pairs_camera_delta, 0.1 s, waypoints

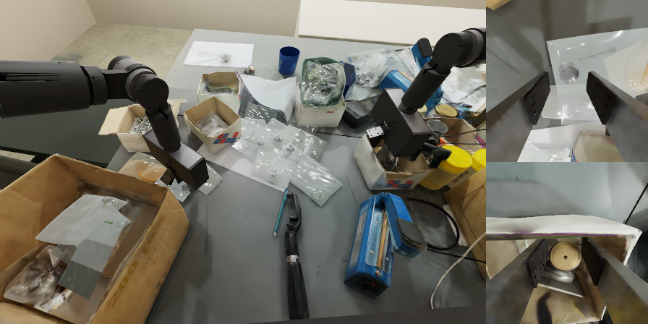R 382 -32 668, 1 58 82, -5 -82 58, 39. L -155 58 636, 0 59 81, -78 -50 37, 42. Base. Head -3 54. Camera 585, 0 -59 -81

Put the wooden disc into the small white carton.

R: position x=+0 y=+6 z=+3 rotation rx=-0.2 ry=+0.0 rz=-0.2 grip=-4 | L: rotation rx=-0.7 ry=-0.2 rz=-0.2 grip=-1 | base forward=+0 left=+0 turn_left=+0.1 | head pan=+0.1 tilt=-0.7
